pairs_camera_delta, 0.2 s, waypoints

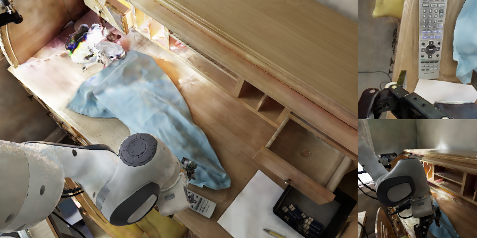R 19 204 845, 27 44 86, 46 -84 29, 83. Camera 972, 0 -42 -91

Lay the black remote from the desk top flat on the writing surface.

position x=-5 y=+2 z=+1 rotation rx=+0.5 ry=-0.3 rz=+0.7 grip=+1
